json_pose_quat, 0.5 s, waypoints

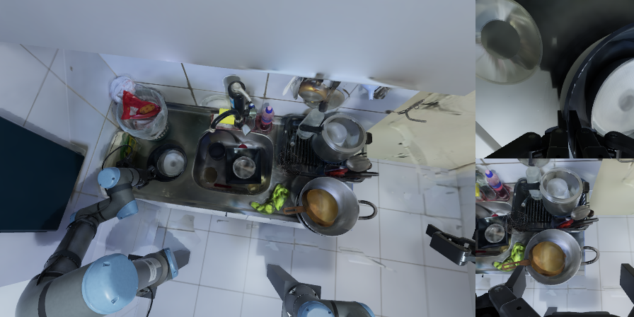R 323 -471 804, 49 2 -87, 4 -100 -1, 88. L 442 400 185, 25 -16 -96, 81 -51 29, 6. Camera 255 -40 1312, 29 4 -96, 15 -99 0
{"right": {"position": [0.323, -0.471, 0.804], "rotation": [0.007, -0.967, -0.017, -0.254], "gripper": 0.088}, "left": {"position": [0.442, 0.400, 0.185], "rotation": [0.130, 0.865, 0.479, 0.070], "gripper": 0.006}}

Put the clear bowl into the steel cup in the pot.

{"left": {"position": [0.440, 0.400, 0.190], "gripper": 0.030}}
